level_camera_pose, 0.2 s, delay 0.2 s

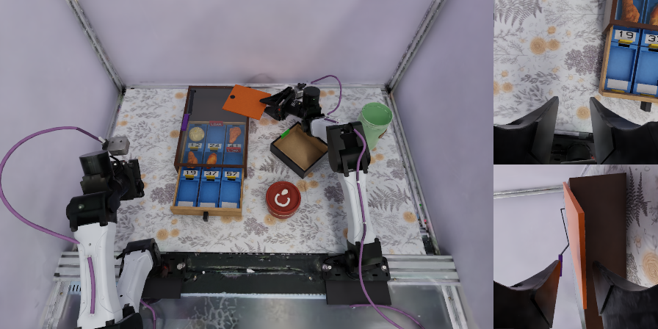R 51 878 761, -80 17 58, 13 98 -11, 40. L -332 746 363, -5 71 71, 100 -1 8, 38. Camera 966, -2 87 49, 100 2 0
R513719440420517558513598489040 L417686341495571571600499508038

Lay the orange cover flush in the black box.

R513721440420518558513598488040
